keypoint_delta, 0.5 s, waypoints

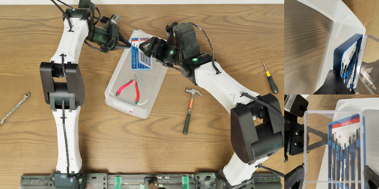R 25 744 421, -68 57 47, 65 76 2, 69. L -50 784 465, 85 53 -1, 53 -85 2, 0. Camera 898, 0 95 32, 100 0 0

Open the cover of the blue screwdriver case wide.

R515501499506502508494497498 L496484479503494500504495500
